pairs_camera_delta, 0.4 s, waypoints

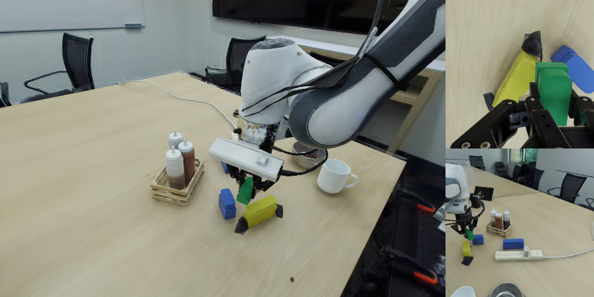R 64 108 551, -6 82 57, -86 -33 38, 31. Camera 505, 4 -82 -57

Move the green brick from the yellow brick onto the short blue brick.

position x=-39 y=-17 z=+14 rotation rx=+1.9 ry=-32.6 rz=-24.0 grip=-31
